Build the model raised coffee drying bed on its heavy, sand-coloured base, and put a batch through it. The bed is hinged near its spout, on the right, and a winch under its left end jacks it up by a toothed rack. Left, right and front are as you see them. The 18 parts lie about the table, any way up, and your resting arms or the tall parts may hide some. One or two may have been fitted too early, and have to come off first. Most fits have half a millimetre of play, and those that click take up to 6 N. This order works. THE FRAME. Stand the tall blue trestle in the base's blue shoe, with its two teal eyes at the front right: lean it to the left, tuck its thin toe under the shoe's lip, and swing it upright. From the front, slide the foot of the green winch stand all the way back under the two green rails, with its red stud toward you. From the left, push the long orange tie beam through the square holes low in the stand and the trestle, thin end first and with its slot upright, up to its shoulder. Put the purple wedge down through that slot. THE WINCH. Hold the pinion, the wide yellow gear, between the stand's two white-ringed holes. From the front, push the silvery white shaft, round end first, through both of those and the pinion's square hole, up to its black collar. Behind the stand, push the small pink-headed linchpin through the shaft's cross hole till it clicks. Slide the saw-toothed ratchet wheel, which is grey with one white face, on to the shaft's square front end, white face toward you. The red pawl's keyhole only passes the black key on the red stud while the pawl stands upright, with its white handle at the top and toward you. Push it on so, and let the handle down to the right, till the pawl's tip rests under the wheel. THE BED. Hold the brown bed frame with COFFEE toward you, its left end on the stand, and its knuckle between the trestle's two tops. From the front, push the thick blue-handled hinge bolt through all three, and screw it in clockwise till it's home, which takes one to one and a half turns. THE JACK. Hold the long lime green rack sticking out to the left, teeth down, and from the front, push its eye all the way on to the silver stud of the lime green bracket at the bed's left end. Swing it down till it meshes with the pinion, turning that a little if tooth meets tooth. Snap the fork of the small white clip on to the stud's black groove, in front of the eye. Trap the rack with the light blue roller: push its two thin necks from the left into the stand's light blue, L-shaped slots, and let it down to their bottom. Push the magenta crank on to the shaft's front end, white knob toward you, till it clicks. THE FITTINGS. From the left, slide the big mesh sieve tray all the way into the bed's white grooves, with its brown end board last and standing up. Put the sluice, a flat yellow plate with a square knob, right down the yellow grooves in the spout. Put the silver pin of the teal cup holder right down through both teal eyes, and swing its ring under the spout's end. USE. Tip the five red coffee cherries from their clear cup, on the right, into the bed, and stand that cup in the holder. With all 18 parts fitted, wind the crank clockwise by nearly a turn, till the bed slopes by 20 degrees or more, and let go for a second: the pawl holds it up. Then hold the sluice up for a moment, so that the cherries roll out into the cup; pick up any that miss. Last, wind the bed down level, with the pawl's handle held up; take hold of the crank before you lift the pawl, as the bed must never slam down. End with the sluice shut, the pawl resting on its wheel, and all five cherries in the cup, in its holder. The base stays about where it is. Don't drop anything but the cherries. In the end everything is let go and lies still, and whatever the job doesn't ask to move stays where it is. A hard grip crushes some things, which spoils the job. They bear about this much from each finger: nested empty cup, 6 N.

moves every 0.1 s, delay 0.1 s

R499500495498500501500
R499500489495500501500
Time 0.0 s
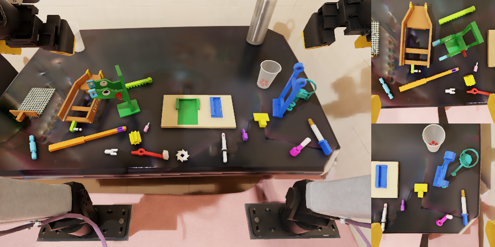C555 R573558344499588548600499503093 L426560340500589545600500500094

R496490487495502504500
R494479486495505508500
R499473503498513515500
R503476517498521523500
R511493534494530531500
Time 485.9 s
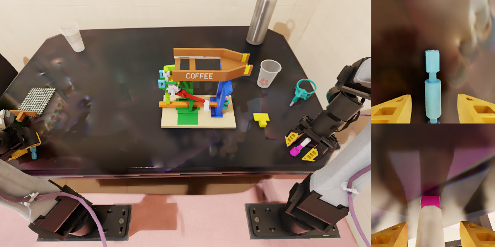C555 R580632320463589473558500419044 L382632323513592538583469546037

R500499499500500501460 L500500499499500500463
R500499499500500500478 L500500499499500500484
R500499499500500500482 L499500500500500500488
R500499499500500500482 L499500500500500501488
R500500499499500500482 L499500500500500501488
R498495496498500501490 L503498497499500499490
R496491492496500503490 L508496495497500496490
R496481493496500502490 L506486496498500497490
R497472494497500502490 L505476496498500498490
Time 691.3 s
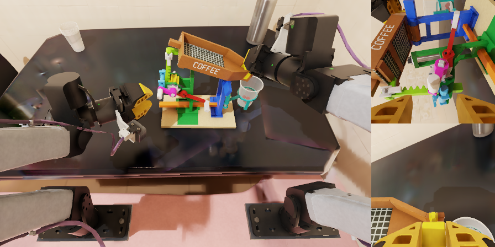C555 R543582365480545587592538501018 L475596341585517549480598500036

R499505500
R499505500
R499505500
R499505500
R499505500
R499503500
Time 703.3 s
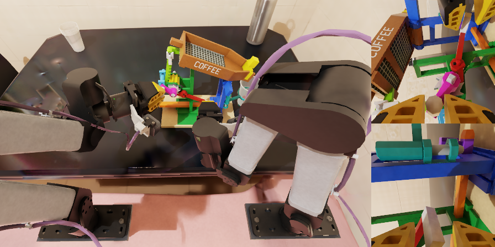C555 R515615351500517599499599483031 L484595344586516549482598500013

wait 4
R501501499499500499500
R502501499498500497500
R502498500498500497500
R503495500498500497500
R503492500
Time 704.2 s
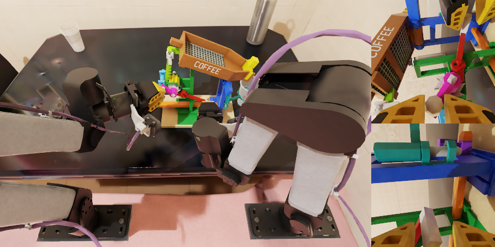C555 R515616351501518598500598482031 L484595344585516549482598499013

R502490500
R502491499
R502493499
R503492499
R503492499
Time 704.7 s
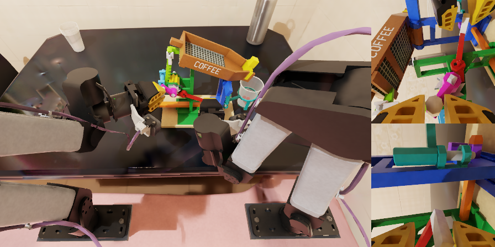C555 R516612351501517598500598483031 L484595344585516549482598499013

R503493498
R502493498
R502493498
R502493498
R502492498
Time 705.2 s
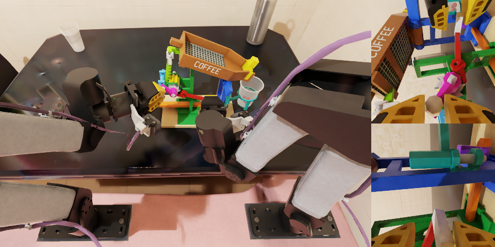C555 R517609351501517598500598483031 L484595344585516549482598499013

R502492498
R502493498
R501492499499500500500
R500492499500500500500
R500490499
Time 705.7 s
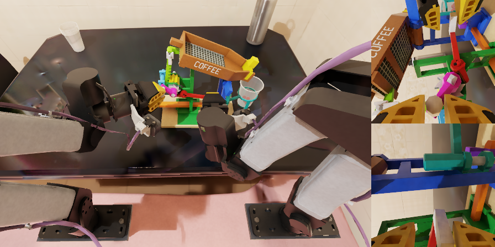C555 R517607351501518598500598482031 L484595344585516549482598499013

R499490500501500501500
R499490500
R499493500
R499493500
R499493500
R499493500
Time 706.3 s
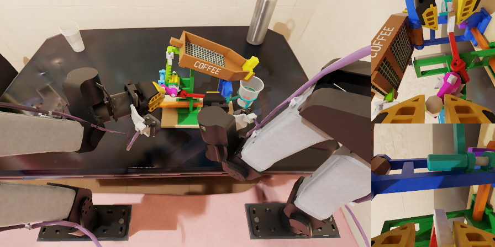C555 R517606351501517598500598483031 L484595344585516549482598499013

R499494500
R499496500
R499498500
R498498501
R498498501
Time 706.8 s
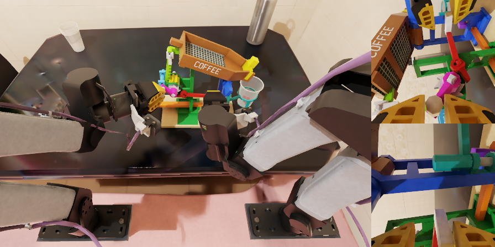C555 R518605351501517598500598483031 L483595344585516550482598499013

R498498501
R499498500
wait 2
L499499499502501500490
L498498499504501500490
L496502500504501500490
L494505500504501500490
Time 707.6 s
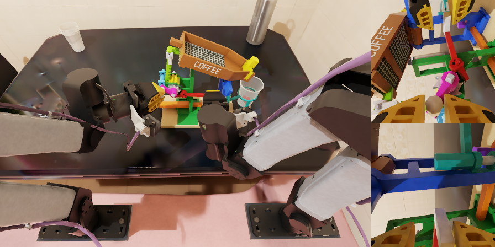C555 R517605351501517598500598483031 L483596344585516550482598499013

L494507501505501500490
L496509501505502500490
L499505501506503499490
L500501502508503499490
L501499502508503499490
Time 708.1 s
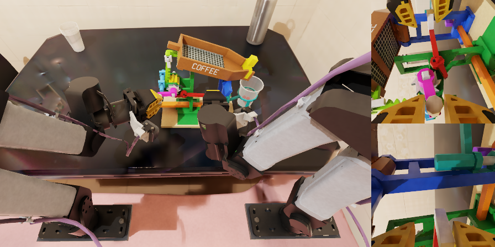C555 R517605351501517599500599483031 L481603344584519551481598495013

L502499502508503499490
L502500502508502499490
L503500502508502499490
L504500503508501499490
L505501504507500499490
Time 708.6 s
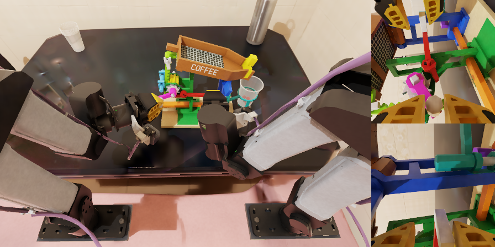C555 R517605351502517599500599483031 L482606344585517550482598497013

L506501504506500499490
L507501505506499499490
L508501505505498499490
L510502505504498499490
L511502505504498499490
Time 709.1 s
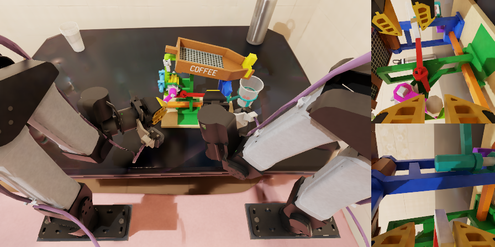C555 R517605351502517599500599483031 L485609344585517550481598497013

L512502505503498499490
L513502505502498500490
L514502505
L514501505500498500490
L515500505
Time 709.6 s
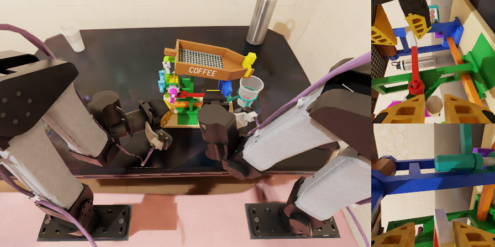C555 R517605351502517599500599483031 L490611344584518551481598498013

L515499505499500500490
L516497504
L515495504
L515494502498500500490
L513491502
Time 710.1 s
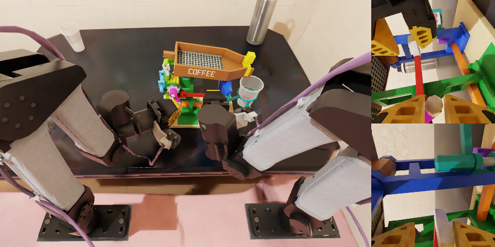C555 R517605351502517599500599483031 L495610344584518551480598498013

L513489502498501500490
L511487501
L510485501
L509483501
L509480502501503499490
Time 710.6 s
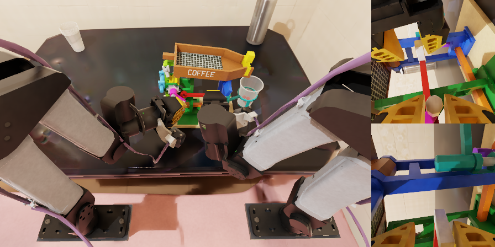C555 R517605351502517599500599483031 L497607343583521551479598495013

L507477503502503498490
L506474503503503497490
L504472502504503497490
L503468502505504496490
L500462503507503494490
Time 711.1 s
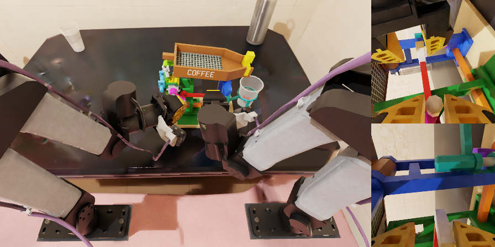C555 R517605351502517599500599483031 L498607343583527550475596490013

L499455505510502492490
L500455505511502491490
L501456505511502490490
L501456507511502489490
L502456507511502489490
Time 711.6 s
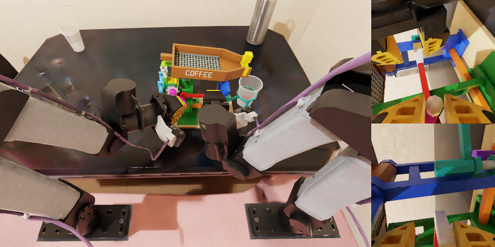C555 R517605351502517599500599483031 L497607342582530549472595489013

L502456507511502489490
L502456507511502489490
L502455507511502489490
L502456507511502489490
L502453508514502488490
L503450508516502487490
L503456508516502487490
L504461508516502487490
L504466508516502487490
L504471509516502487490
L503477508514502489490
L502484508512501491490
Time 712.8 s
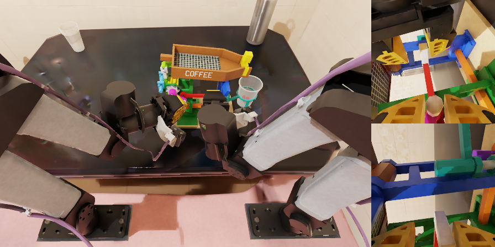C555 R517605351502517599500599483031 L498605343584522549478597494013

L501494506508501494490
L500501505505501497490
L501500504504501497490
L501499504503501498490
L501498504
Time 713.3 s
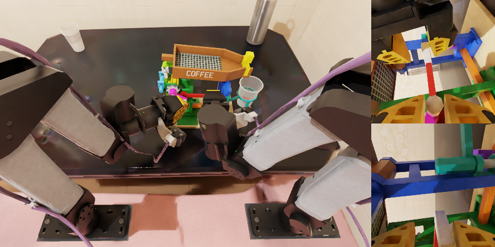C555 R517605351502517599500599483031 L498606343585517550481598499013

L501498504
L501498503
L501498504
L501499503
L500499503
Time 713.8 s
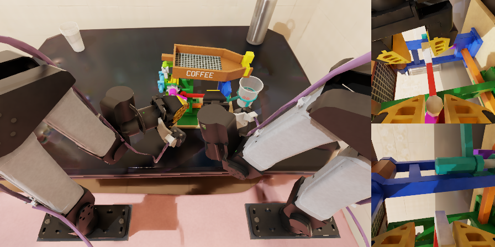C555 R517605351502517599500599483031 L498606343585517550481598499013

L501498503
L500498503
L500499503
L500499503500500500490
L500500502
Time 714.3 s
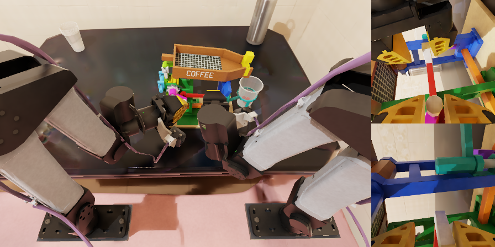C555 R517605351502517599500599483031 L498606343585516549482598500013

L501498502
L502496501
L502495501
L502493502
L502491502
L503489502
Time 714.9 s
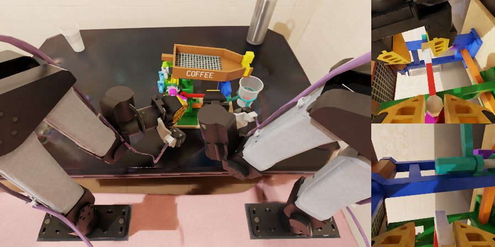C555 R517605351502517599500599483031 L498606343585517549481598498013

L503487503
L504485503
L504483504
L504481504503499499490
L504479504504499498490
